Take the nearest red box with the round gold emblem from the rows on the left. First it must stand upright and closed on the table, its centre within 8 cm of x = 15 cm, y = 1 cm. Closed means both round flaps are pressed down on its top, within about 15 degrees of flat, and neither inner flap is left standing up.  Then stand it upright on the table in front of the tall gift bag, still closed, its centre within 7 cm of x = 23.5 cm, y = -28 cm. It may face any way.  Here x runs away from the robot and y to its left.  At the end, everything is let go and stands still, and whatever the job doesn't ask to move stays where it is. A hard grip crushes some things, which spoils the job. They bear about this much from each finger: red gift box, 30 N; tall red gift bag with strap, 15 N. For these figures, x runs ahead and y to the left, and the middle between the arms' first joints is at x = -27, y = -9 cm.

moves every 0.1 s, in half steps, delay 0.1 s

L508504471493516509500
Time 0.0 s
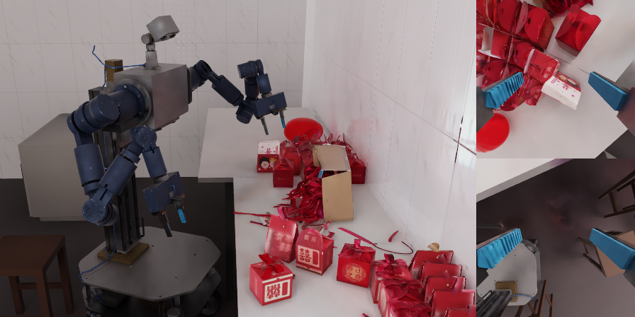C520 R448685583527596489464500407091e388663574 L545660778526596489414518453092e517637829

R503498497 L516510445484534521500
R503498497 L519518431478542527500e508478510
L520526422476548528500e513478495
R501498497 L521536426475548531500
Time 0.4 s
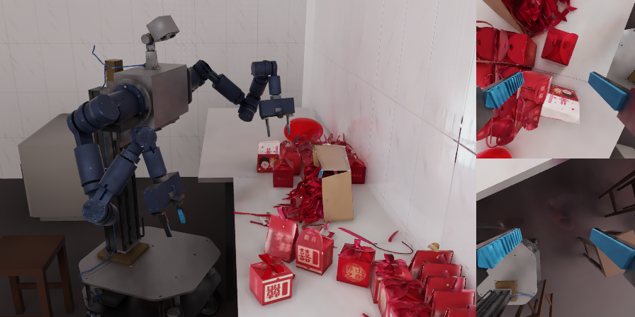C520 R448685583527596489464500407091e388663574 L548663766506596473402500479092e518635828

L519542426476546533500
L515552439479536525500
L511558451484528519500
L507554472493514511500
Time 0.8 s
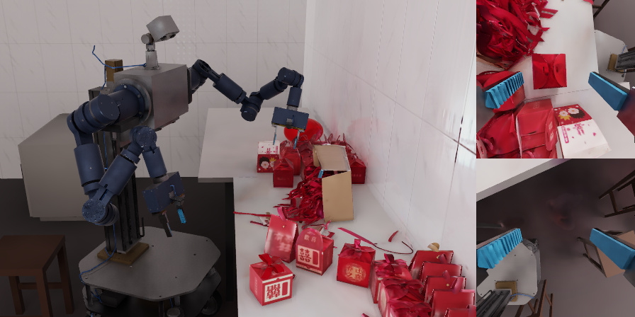C520 R449685583527596489464500407091e388663574 L552673752476589462403479514092e521633820

L503544486
L502524495
L500508500
hold
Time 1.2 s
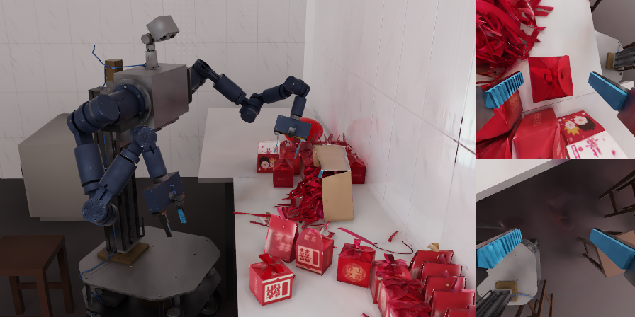C520 R449685583527596489464500407091e388663574 L553680749472588461404477518092e521634816

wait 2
L504524500
L508546504
L503548503
L500544500
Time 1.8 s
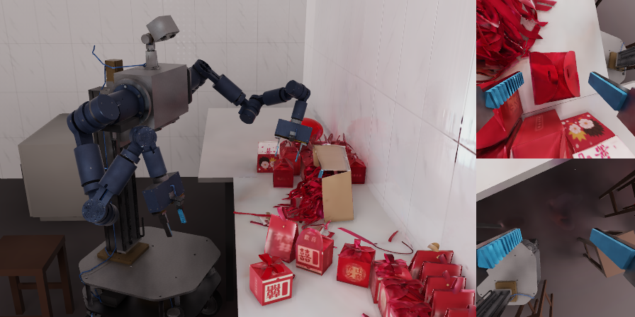C520 R449685583527596489464500407091e388663574 L554687749472588461404477518092e520636816

L494530500
L487516500
L485510501499498496500
L484506502499496492500
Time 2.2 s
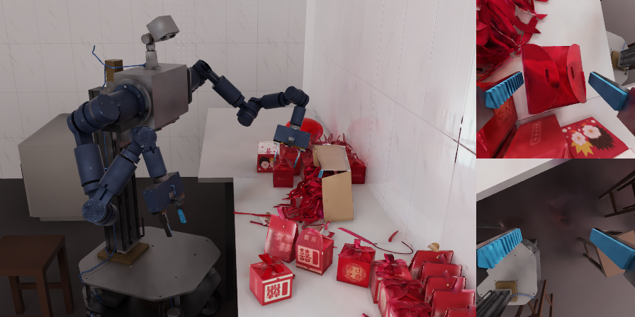C520 R449685583527596489464500407091e388663574 L552692748472588461404477518092e518640817

L485510501500492483500
L489514498500488477500
L491522499498490477500
L491526499499492479500
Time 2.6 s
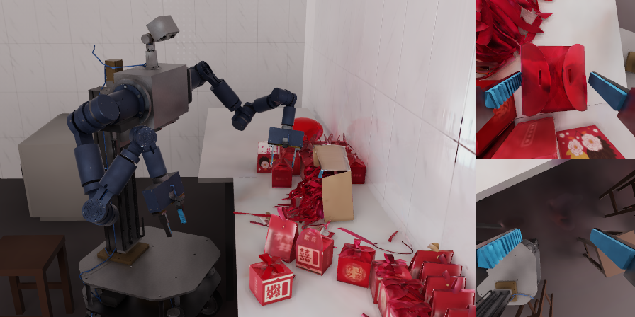C520 R449685583527596489464500407091e388663574 L550694748488590458401491511092e512647823

L494532500500492487500
L496534500500496494500
L498520501501498497491
L498504501500500500491
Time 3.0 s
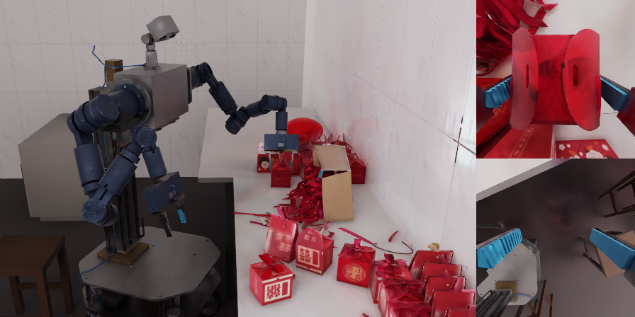C520 R449685583527596489464500407091e388663574 L548700748497591458400500507089e506653827

L500500500500500500495
L501500502500500500495
L500500500500500500495
L500500500500500500505
hold
L498478494500492500500
L493454488500482500500
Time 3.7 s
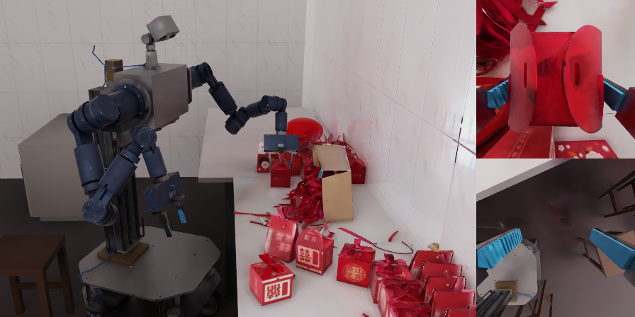C520 R449685583527596489464500407091e388663573 L548698748498591458400500503089e506654826

Re490480474 L481452462500464500500
Re485474467 L469458441500448500500
L461470429499446498500
L459480424499444498500
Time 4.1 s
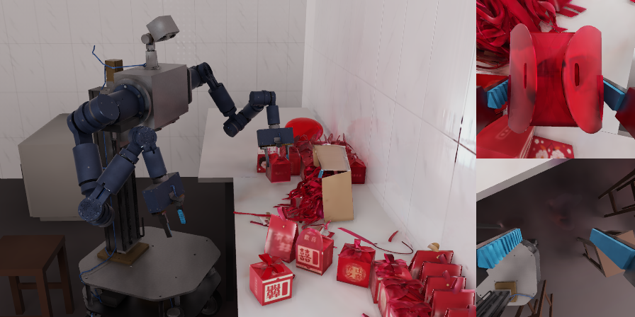C520 R449685582527596488464499407091e386660569 L543689736514591460406500467089e504658815

Re489476470 L457488420499444498500
Re487470464 L455492419500444500500
L455496421500444500500
L456498418501444497500
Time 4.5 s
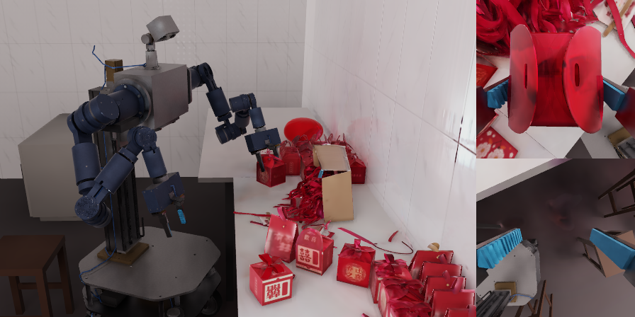C520 R449684582527595488464499407091e385658567 L533687720530590470430500428089e497663791

L455504421501442497500
Re490474474 L455506421500444500500e425494379
Re489474472 L457514424500446500500e422486388
L458522428500444500500
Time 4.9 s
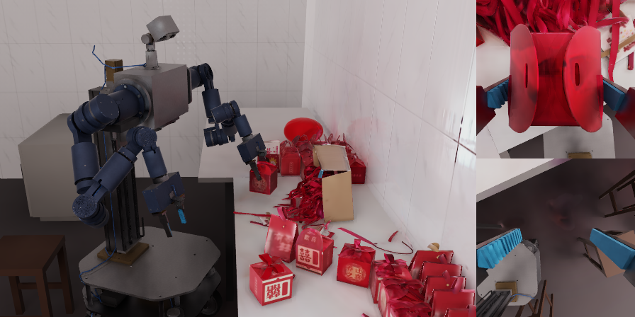C520 R448684582527595488463499407091e386657565 L524689703541590487469500405089e485662768

R519494523501498497500 L468530444500464500500
R536490544502494495500 L476538460500484500500
R550486560504490492500e557490504 L488536479500494500500
R561486571504490492500e567488507 L495528491
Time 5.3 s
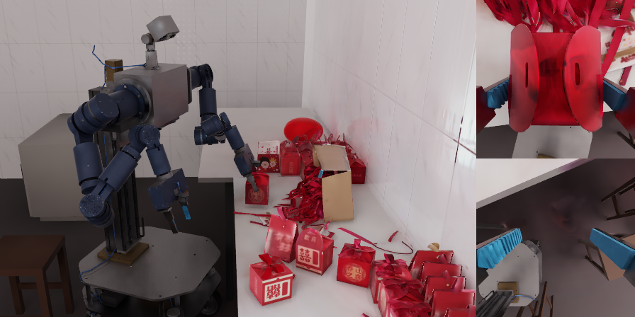C520 R456682591531595491467502406091e393656567 L519696693542590494487500401089e477659758

R562486575503490490500 L499518498
R562486575505488490500 L500510500
R562490575505488492500 L500504500500500500514
R563492577504490492500
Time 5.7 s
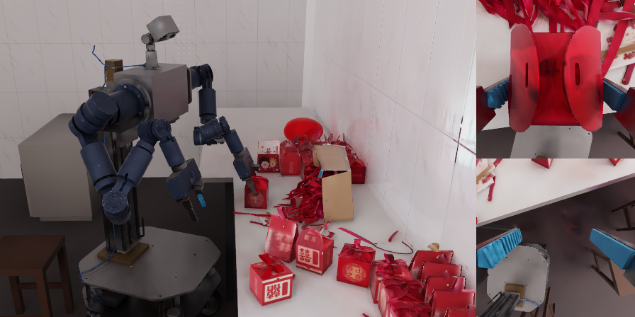C520 R469679607538592497476507403091e407656573 L519699693542590494487500401090e476660758

R563494577503490490500
R562496575505490490500 L501498502
R555500567504490492500 L500482500
R550500560504490494500 L500466500
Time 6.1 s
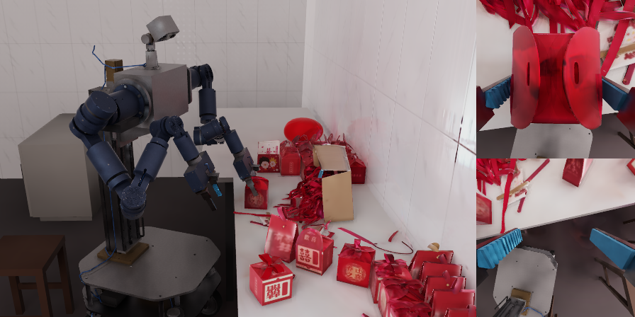C520 R481678622544590502483510402091e417655580 L519699693542590494487500401092e476659758

R538502545502494495500 L500452500
R528504534500496496500 L500444500
R513504517 L500468500
R503504501 L499492498
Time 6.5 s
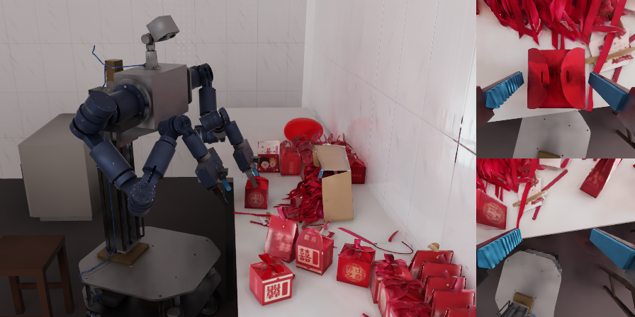C520 R489677632548588505489512401091e422655585 L519688693543590494487500401092e477656755

R499504498
R499504498
R499506498
R497506497
hold
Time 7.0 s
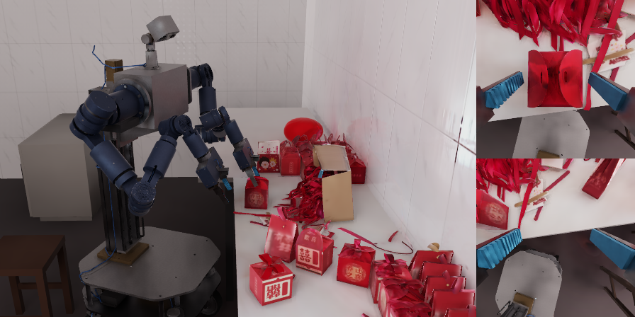C520 R490678631548588505489512401091e423655585 L519689693543590494487500401092e477656754

hold
hold
hold
hold
L501502502500500500460
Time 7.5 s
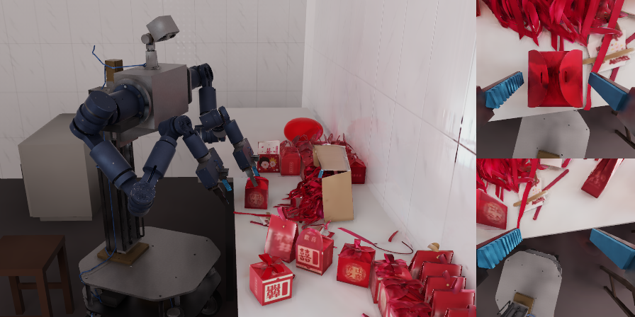C520 R489678631548588505488512401091e422654584 L519689693543590494487500401092e477656754

L500504500500500500460
L499504498500500500463
L500506500500500500480
L501504502500500500494
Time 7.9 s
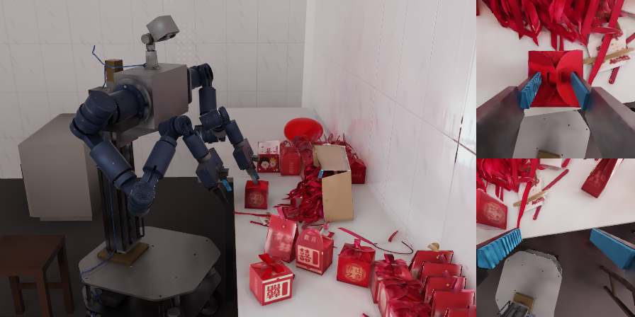C520 R489678631548588505488512401091e422654584 L518689693543590494486500401038e477656754

L501504502
L500504500
L500504500
L500506500
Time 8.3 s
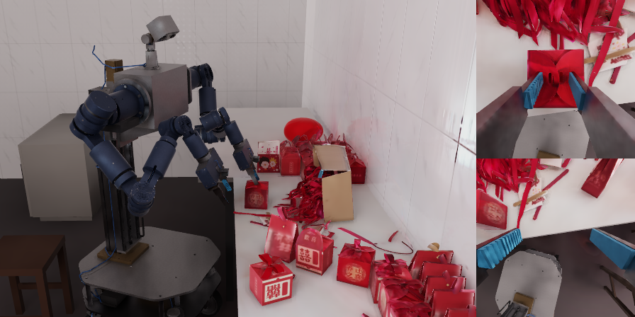C520 R489678631548588505488512401091e422654584 L518690693542590494486500401037e477656755

L500504500
L501504502
L500504500
L500500500
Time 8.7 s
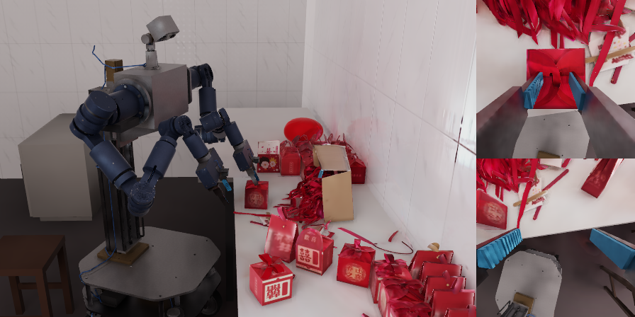C520 R489678631548588505488512401091e423654585 L518691693542590494486500401037e477657755

L500500500
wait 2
R512498526502498499500 L504474511500506500500
R523498549503498497500 L508448522500512500500
R532496573504496494500 L519442551500516500540
R539496588505494496500 L526442576500520500540
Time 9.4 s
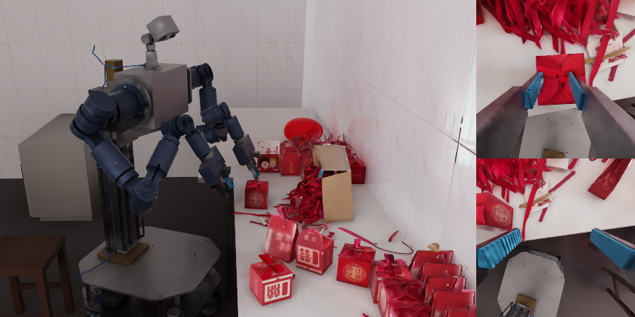C520 R494678641549587508490514402091e427654590 L520682699542590491478500403055e481657758

R544494601506492493500 L533450592500522500537
R548492610506492493500 L536458602500524500516
R549496614506494493500 L536468606500522500500
R549496614506494493500 L533474605500522500500
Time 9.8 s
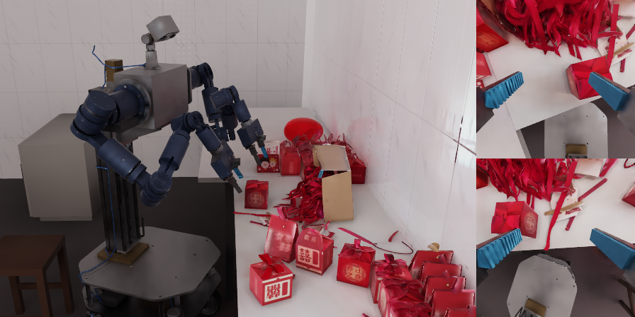C520 R504677664553584514496519402091e435651603 L527673721539590483460500408092e490659770

R546500605504494494500 L530480596500520500500
R540504596504494494500 L525486584500516500500
R535510581 L522492569500514500500
R530514568 L517494558502512499500
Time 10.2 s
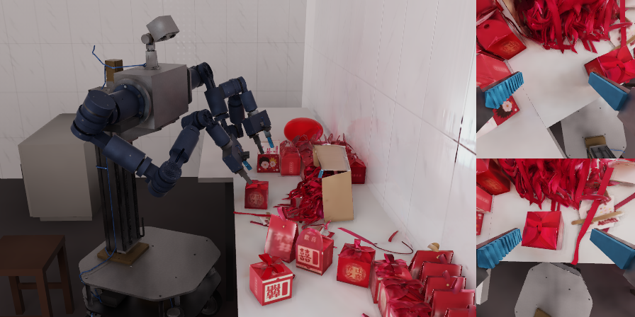C520 R512678682555582518500522402091e439648615 L533670737536591478449500414092e497661782

R518522547e500500540 L509496531
R511528528 L503500507
R505518513
R501504502
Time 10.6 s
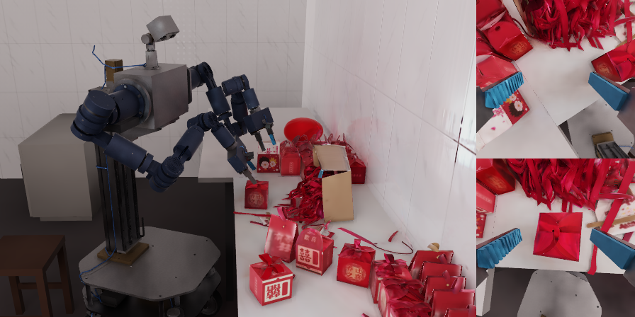C520 R516683691555582518500522402091e440648623 L534669743536591477446501416092e501660789

hold
hold
R504510499
R507520497
R506530498
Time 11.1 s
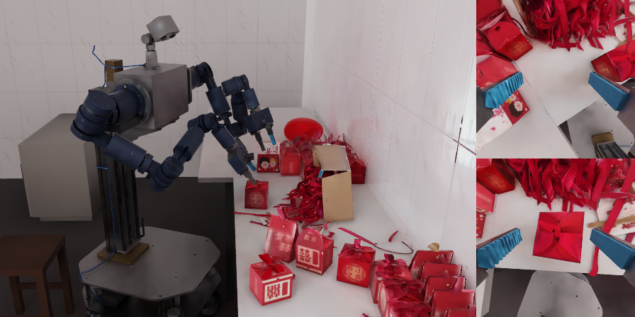C520 R517684692555581519500523403091e439648623 L534669743536591477446501416092e501660789

R502540499
R500530506
R500516513
R502508516496500500500
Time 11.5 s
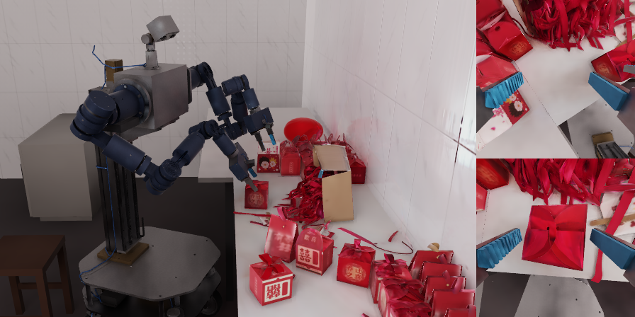C520 R517691692555582518500522402091e439649624 L534669743536591477446501416092e501660789

R505504519494502500500e515478524
R506506517486510503500e521466544
R508508510477514502500
R506512511477512502500
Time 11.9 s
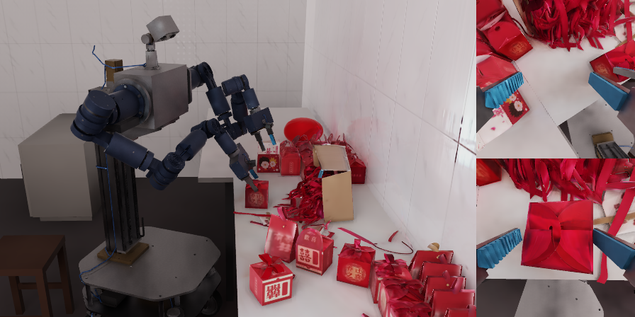C520 R518693695554584506493511401091e441645632 L534669743536591477446501416092e501660789

R506518511482512503500
R503524507487508500500
R500528504492504501500
R501518502496502501492
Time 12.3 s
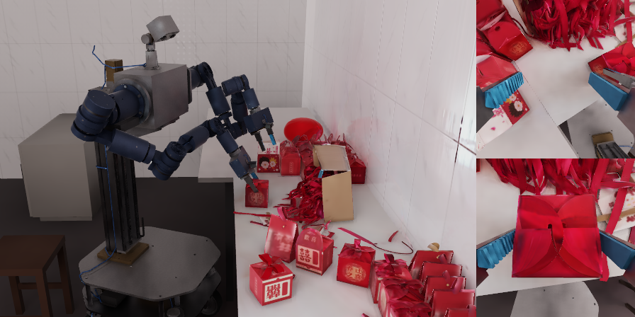C520 R519697697553584494487501401091e441640643 L534669743536591477446501416092e501660789

R501502502500500500492e509490495
R500500500500500500495e509490490
R500500500500500500495
R500500500500500500495
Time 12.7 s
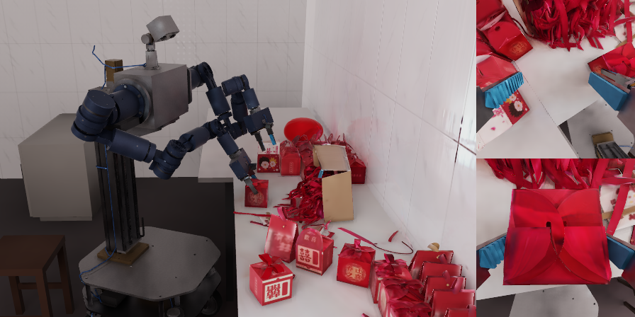C520 R519699697553584493487500401089e442639643 L534669743536591477446501416092e501660789

R500500500500500500505
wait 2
R499474492
R497450482500496500500
R498450443
R496458410500496500500
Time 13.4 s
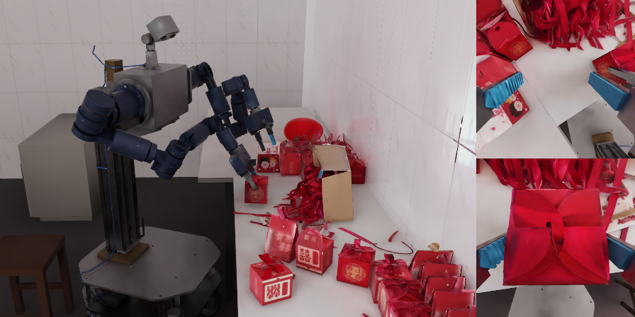C520 R518691691553584494489500401089e443639635 L534669743536591477446501416092e501660789

R495472384500494500500
R494484370500494500500
R492494366500494500500
R492500366500494500500e459538396
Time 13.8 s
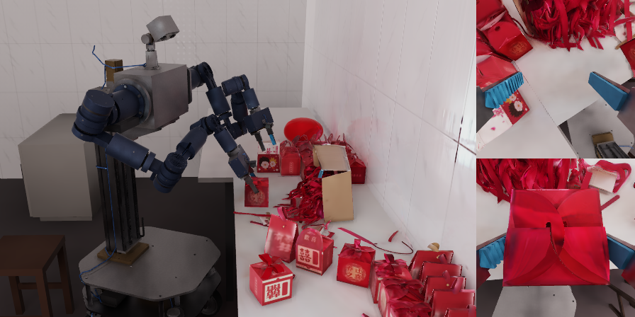C520 R517686665554584497495500400089e442644612 L534669743536591477446501416092e501660789

R491506367500494500500e448538402
R489512369500496500500
R492518381500496500500
R492524394501496502500
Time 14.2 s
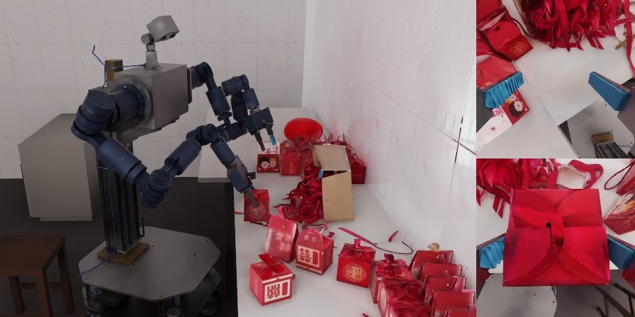C520 R516689638554584499500500400089e432649592 L534669743536591477446501416092e501660789

R495534419
R495542442
R497540469
R498534488
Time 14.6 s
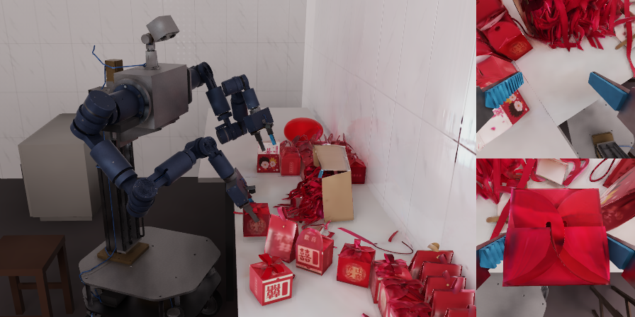C520 R515695625554584501500501400089e424651582 L534669743536591477446501416092e501660789

R499522496
R500510500
hold
hold
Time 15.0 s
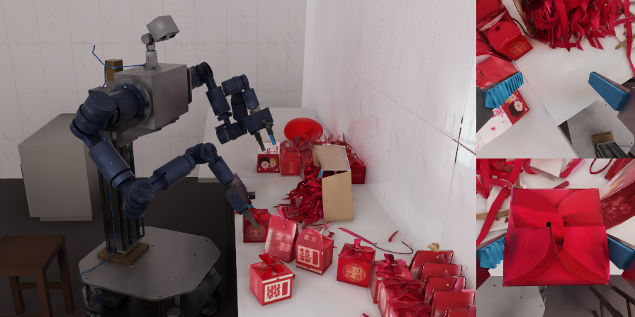C520 R515699625554584501500501400089e422652581 L534669743536591477446501416092e501660789

hold
hold
R500500500500500500514
hold
hold
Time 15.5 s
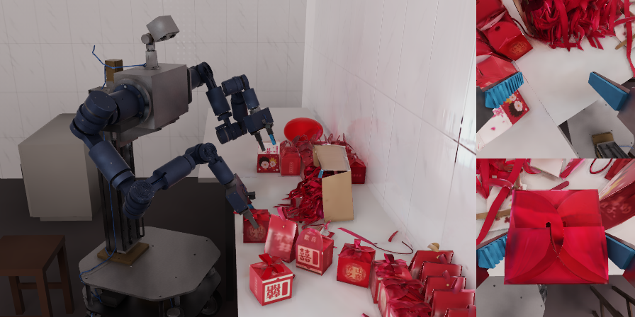C520 R515699625554584501500501400092e422652581 L534669743536591477446501416092e501660789

R500498500
R497484499
R496470500
R485446501
